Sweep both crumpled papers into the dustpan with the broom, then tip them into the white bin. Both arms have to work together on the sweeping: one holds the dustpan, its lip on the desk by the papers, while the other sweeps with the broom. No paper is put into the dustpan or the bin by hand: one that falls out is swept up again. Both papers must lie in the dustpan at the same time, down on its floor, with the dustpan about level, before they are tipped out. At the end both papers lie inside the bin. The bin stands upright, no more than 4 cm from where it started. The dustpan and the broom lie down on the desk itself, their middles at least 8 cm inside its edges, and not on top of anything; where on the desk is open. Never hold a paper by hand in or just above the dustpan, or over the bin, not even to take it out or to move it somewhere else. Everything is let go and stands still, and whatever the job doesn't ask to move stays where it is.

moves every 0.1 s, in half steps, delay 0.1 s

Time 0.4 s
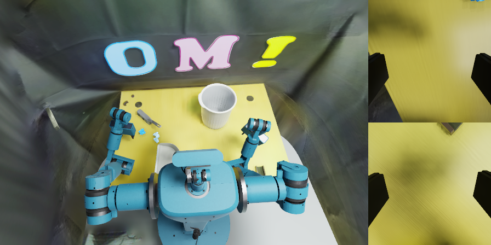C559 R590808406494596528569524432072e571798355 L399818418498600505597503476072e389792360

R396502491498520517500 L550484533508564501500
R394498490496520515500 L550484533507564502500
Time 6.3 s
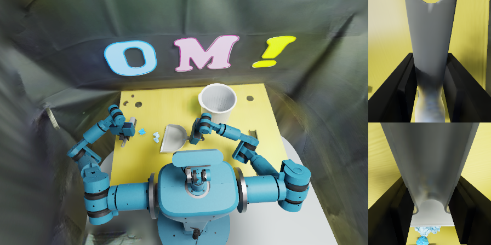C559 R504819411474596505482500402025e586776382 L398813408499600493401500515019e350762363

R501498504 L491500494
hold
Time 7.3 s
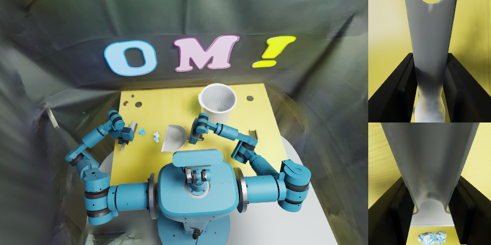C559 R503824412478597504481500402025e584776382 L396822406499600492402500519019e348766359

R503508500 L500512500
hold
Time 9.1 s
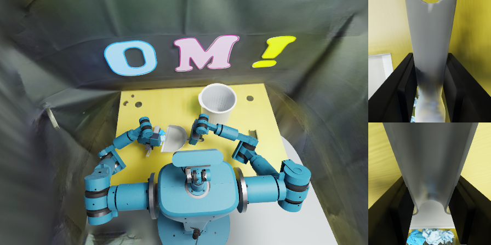C559 R503826412478597504481500402025e585776382 L439825397497600493402498519019e384782369

L560500487
L554498489
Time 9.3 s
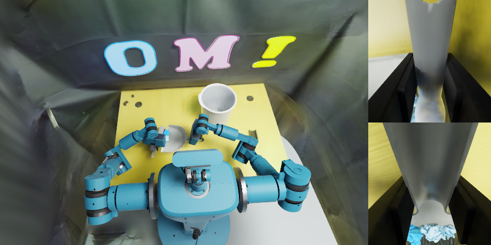C559 R503826412478597504481500402025e585776382 L447825396498600493402499519019e392784369

L550498490e568522491
L544496492e569526485
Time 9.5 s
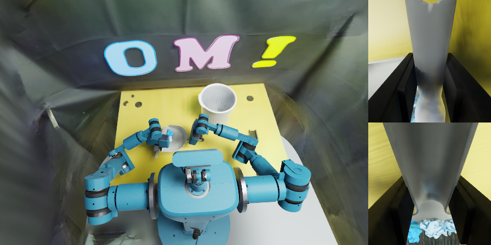C559 R503826412478597504481500402025e585776382 L452824395497600493402499519019e397786369

L544496489
L502486499
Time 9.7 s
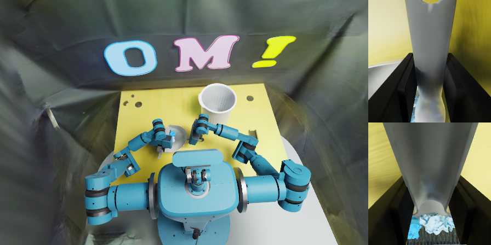C559 R503826412478597504481500402025e585776382 L457824394497600493402499519019e404788368

L459474509
R502500499501498504490 L435476514e468500497
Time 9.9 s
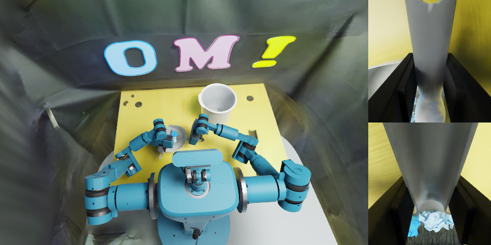C559 R503826412478597504481500402025e586776382 L456823394497600493402499519019e404788368

R503502498502498509490 L426480516e458498494
R507504500501500514490 L438502514499496498490
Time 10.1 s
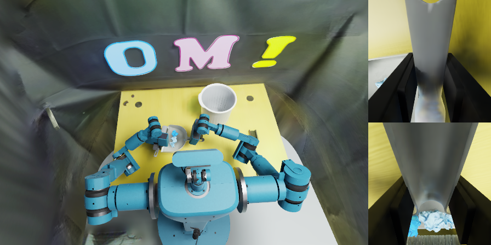C559 R504826412476597505481500402025e587777382 L449820396497600493402499520019e400787368

R509502498503500520490 L448520517500494500490
R508502497502500513490 L472514509
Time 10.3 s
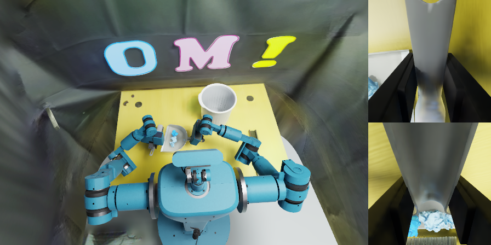C559 R504826412470595505481499402025e591780380 L442820397498600493402499518019e395787367

R503502498 L491502502
hold
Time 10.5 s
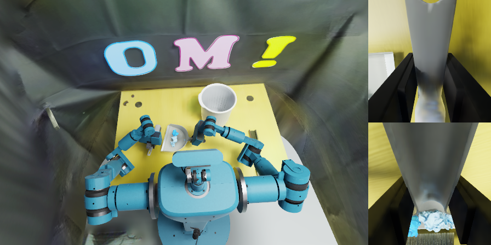C559 R505827412467594506481499402025e594782379 L440821398498600493402499517019e392787367

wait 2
R500492500501502502490 L500514500
R500486503502504503490 L500528500
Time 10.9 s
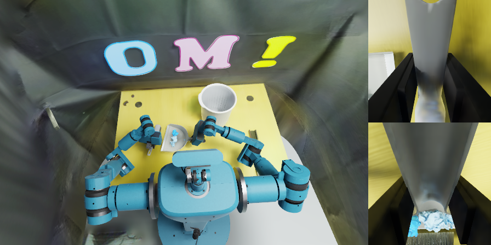C559 R505826412466594506481499402025e594782379 L440822398498600493402499517019e392788366

R500482503 L499522498497500500535
R501482502501504504490 L499514498497500500535
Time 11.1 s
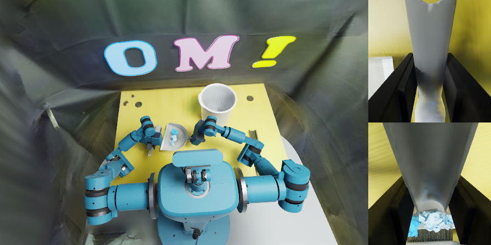C559 R505824412465594507480500402025e594782379 L440824398498600493402500517023e392788365

R498484501502504506490 L500508500500500500527
R498484501501504504490 L499502498500500500511
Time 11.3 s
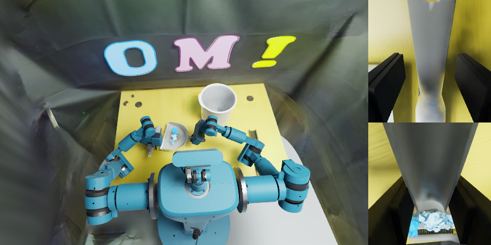C559 R505822412464593508478500402025e595782379 L440826398498600492402500517048e392789365

R500480503501506504490 L500498500
R500478503501506504490
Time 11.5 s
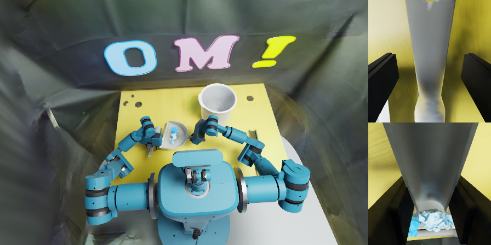C559 R505821413463592509476500403025e595782379 L440826398498600492401500517054e392789365

R502460503499512508490 L500492500
R504442505497516510490 L500486500
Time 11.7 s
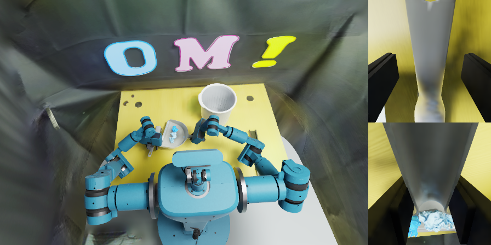C559 R505818413461591510473499404025e596782379 L440826398498600492401500517054e392789365

R508416507497524512490 L501480502e512498506
R509396508494530515490 L501472504e512494509
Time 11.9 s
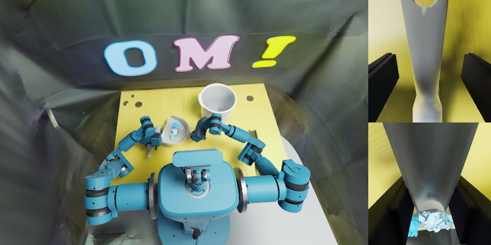C559 R506810413459590512465497406025e596781380 L439824398498600491401499517054e392788365

R509390508493530518490e474486509 L502470503502500499506
R509390508495532516490e466486508 L502470503502500499506
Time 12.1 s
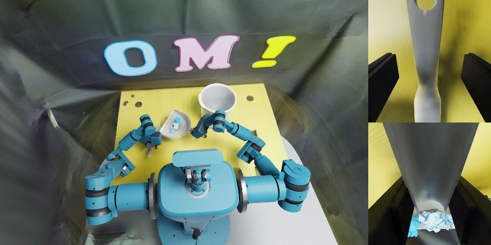C559 R507799414455588515454492411025e595779382 L439821398498600492401499517056e393788366

R508390507493534518490 L502468503
R512390509493534518490 L501468504
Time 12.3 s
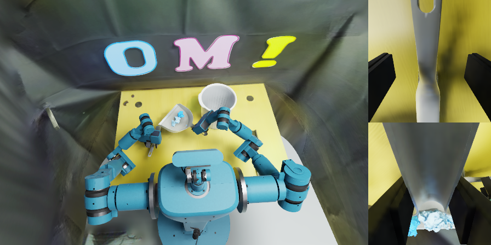C559 R508787415452586518444486418025e591777383 L439818399498600492401499517060e394786368

R520398510492536519490 L500470503500500500505e491474522
R526404511491540522490 L500470503500500500505e487472522
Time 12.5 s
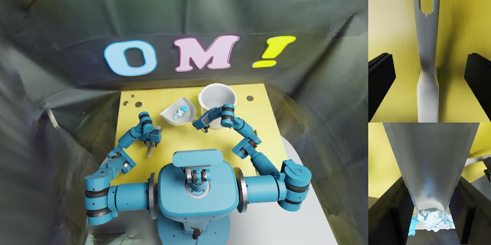C559 R510776416449583523434479428025e589773385 L440815399498600492401500517061e394785369

R531420511493540520490 L495472504
R536432511493540520490 L497476502
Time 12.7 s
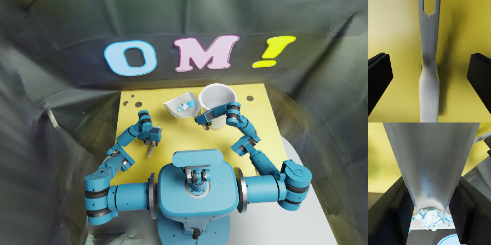C559 R513766417447580528425471440025e588771387 L440811399498600492401500517064e393782372

R542448513493540520490 L498480501
R545462513492540519490 L498482501e482476516
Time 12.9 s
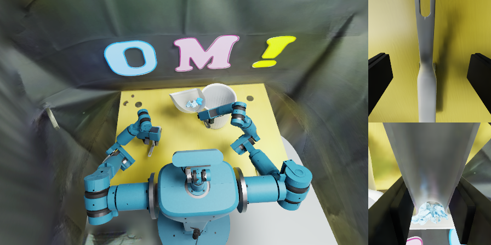C559 R518759418446577534419464454025e587769388 L439809399498600492401499517064e393780373

R550468513492540519490 L497484500500498500506e475472517
R551470514493540520490 L493484500500500500506
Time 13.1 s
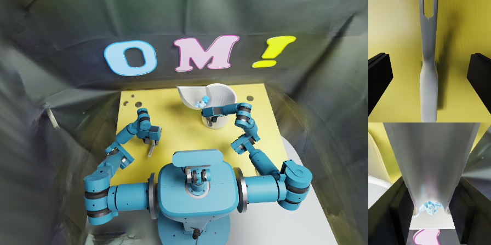C559 R523755420447574540416456469025e587769388 L439807399499600492401500517066e392778374

R540478510494530515490 L496486501
R529484508496522511490 L498490501
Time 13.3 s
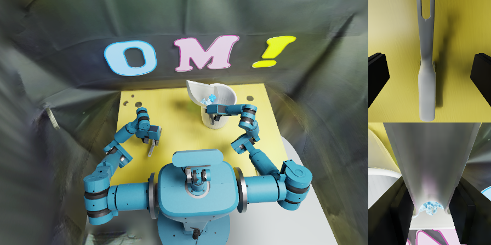C559 R528752421448572546415450482025e587770388 L439806399499600492401500517070e391777375

R514492505498512507490 L500494500e488486507
Le488488507
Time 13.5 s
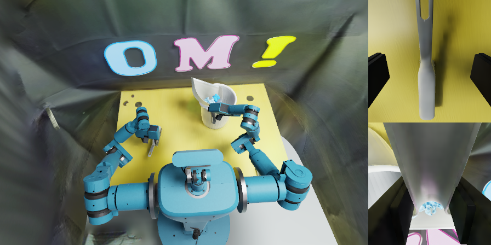C559 R531751422449571548416447489025e587770388 L439805399499600492401500517070e390776375

hold
hold
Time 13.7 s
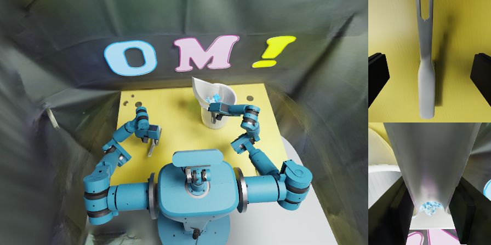C559 R531751422449571548416446490025e587770388 L438805399499600492401500517070e389775376

hold
R508492504490500507490
R513484508482500516490
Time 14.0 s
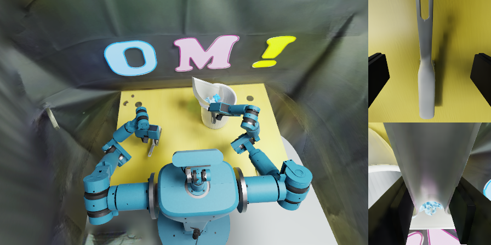C559 R531751422448571547417445490025e587769388 L438805399499600492401500517070e389775376

R517476512477500520490
R520472513474498522490e529480518
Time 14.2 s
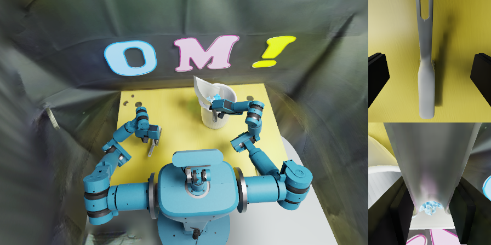C559 R533749423443571542421439495025e587768389 L438804399499600492401500517070e389775376

R521472514471500525490e539482518
R525476516471500522490
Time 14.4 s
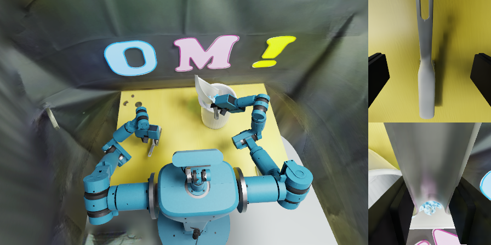C559 R535746424436569534427432501025e590766391 L438804399499600492401500517070e389775376

R523476520471502522490
R523478523471504522490
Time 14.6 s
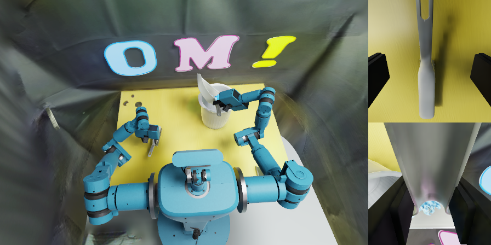C559 R537743426431567526433427509025e593765392 L438804399499600492401500517070e389775376

R521480527471504522490e542492509
R520484530471504522490e549494508
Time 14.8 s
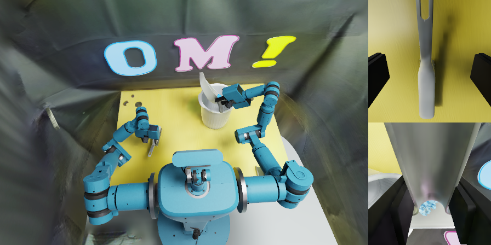C559 R539741429425563520439423519025e595764393 L438804399499600492401500517070e389775376

R527488535470506520490
R524488535470508520490
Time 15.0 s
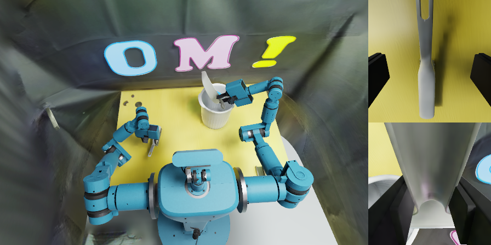C559 R542739432420559514446421529025e600763394 L438804399499600492401500517070e389775376

R521490537470508520490
R522492539472508519490
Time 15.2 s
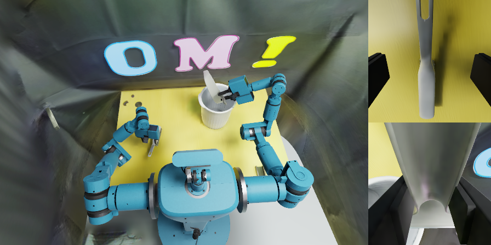C559 R544738436416554510454421539025e601762394 L438804399499600492401500517070e389775376

R520492540469508519490e554492502
R521494541469508519490e584490499
